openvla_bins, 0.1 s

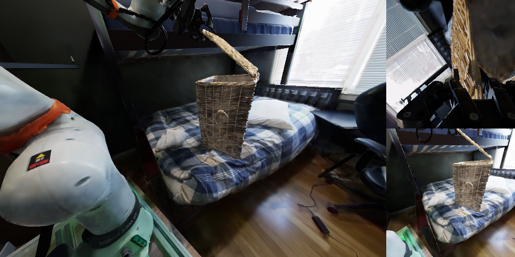R 83 -440 541, 83 17 54, -53 56 64, 34. Camera 550, -9 -88 -46

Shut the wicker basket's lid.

121 143 141 118 140 117 98
